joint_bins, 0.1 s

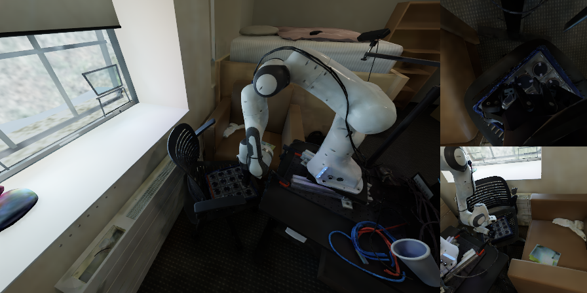R joints 11 66 2 -132 4 191 -1, 331 68 -229, -12 -2 -99, -14 99 -1, 45. Camera 117 684 618, 44 -63 -65, -82 -57 0

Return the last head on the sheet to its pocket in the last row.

128 128 128 128 128 128 128 75
